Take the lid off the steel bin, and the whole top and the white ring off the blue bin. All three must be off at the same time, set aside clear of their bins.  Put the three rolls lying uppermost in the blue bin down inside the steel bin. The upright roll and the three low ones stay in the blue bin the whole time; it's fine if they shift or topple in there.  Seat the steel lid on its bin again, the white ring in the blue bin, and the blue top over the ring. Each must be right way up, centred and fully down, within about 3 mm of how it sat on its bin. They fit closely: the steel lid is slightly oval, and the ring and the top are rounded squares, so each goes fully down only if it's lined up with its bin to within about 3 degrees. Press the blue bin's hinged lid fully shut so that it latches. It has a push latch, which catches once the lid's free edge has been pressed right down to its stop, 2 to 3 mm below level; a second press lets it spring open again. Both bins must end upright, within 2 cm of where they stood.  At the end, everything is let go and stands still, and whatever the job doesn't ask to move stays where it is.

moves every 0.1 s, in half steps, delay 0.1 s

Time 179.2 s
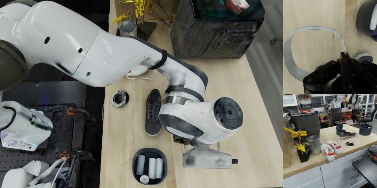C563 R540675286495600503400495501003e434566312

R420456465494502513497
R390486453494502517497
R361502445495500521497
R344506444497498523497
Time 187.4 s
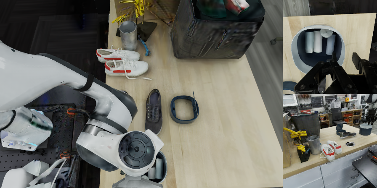C563 R491677266495600501400495500041e403546301

R583474609502496484500
R601482627501496480500
R614484633501498478500
R622488630502498475500
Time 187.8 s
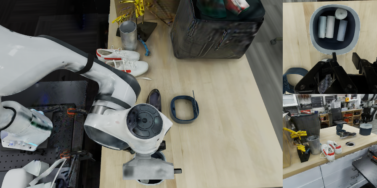C563 R502671280501600500400501498040e402545303

R624492628502498475500
R627494625502500475500
R627494623501500476500
R629492625501500478500
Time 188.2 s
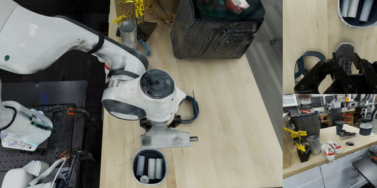C563 R518668299512599501401512496040e407547308

R630490627501498478500
R631490626502498475500
R626492619503500477500
R619494612503500479500
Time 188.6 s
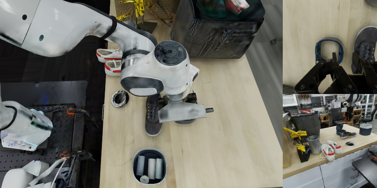C563 R535665317522597500403522495040e414551314

R598498589503500481500
R579500569504500485500
R553502543503500490500
R536502523503500492500
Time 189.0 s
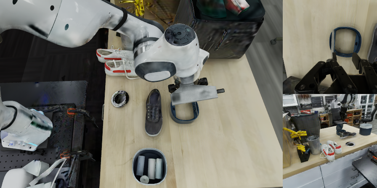C563 R547664330529596500404529494040e420555319

R524502515503500493500
R516502512503500493500
R514502512503500493500
R514502510503500495500
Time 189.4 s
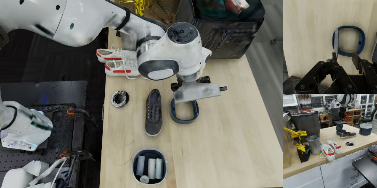C563 R549664331530595500405530494040e422557320

R510504511
R505504509
R505502505
hold
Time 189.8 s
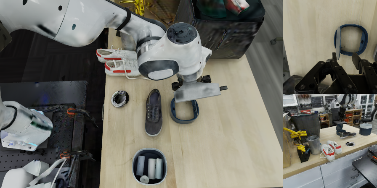C563 R550665332531595501405531494040e422557321

hold
hold
hold
hold
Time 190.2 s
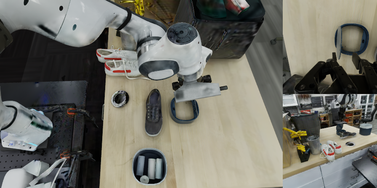C563 R551665332532595501405532495040e423557321

hold
hold
hold
R502512500500500500500
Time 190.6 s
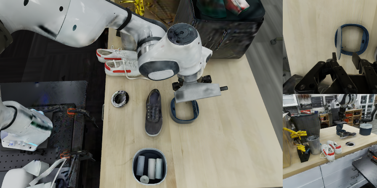C563 R551665332532595501405532495040e423557320

R506526501
R516552500500504500500
R524570499
R528578498500506498500
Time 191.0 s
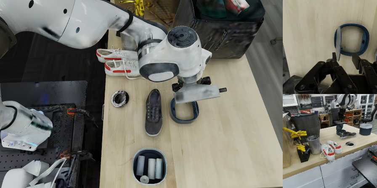C563 R551668332531595501405531495040e425559321

R530576498500506498500
R526558500
R522540501
R519524503
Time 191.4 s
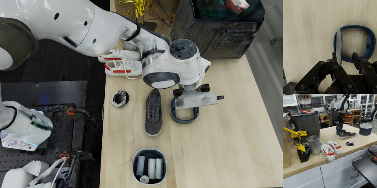C563 R554679332531595501405531497040e430564322

R516516502
R512508502
R508504501
R506500501
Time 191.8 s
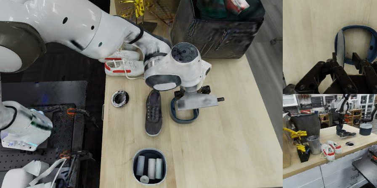C563 R555682332531595501405531497040e432566323

R504498501
R504498501
R504500501
hold
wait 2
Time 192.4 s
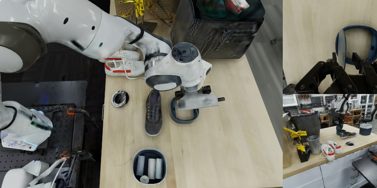C563 R556682332532595501405532497040e433567323

hold
hold
hold
R500500500500500500460
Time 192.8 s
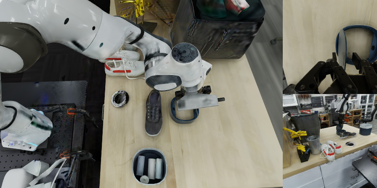C563 R556682332532595501405532498040e433567323

R500500500500500500460
R500500500500500500463
R500500500500500500472
R500500500500500500481
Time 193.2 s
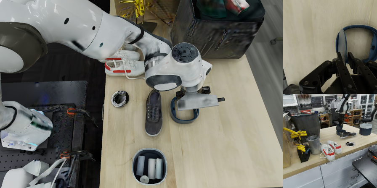C563 R556682332532595501405532498015e433567323

R500500500500500500490
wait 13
R498486498
R496474499
R496438499
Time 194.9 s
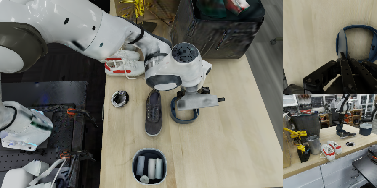C563 R556682332532595501405532498004e433566323

R493406497
R489362495
R483330492
R476326485497500505497
